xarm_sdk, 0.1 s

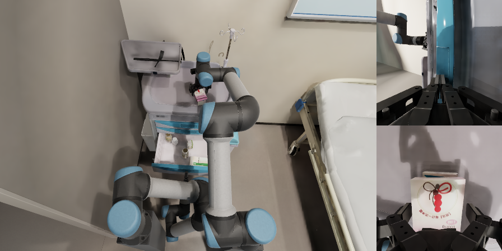R 806 -32 47, 0 0 -100, 35 -94 0, 84. L 375 30 -304, 82 0 58, 58 -1 -82, 1. Camera -119 31 1008, 57 0 -82, 4 -100 3
right.set_servo_cartesian([805.8, -32.0, 47.5, 179.9, 0.0, 20.3])
right.set_gripper_position(844)
left.set_servo_cartesian([374.6, 30.0, -303.5, -54.8, -0.3, -90.3])
left.set_gripper_position(14)

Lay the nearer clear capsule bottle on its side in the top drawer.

right.set_servo_cartesian([802.3, -32.1, 60.2, 179.9, 0.0, 20.4])
right.set_gripper_position(848)
left.set_servo_cartesian([374.6, 30.1, -303.6, -54.8, -0.3, -90.2])
left.set_gripper_position(1)
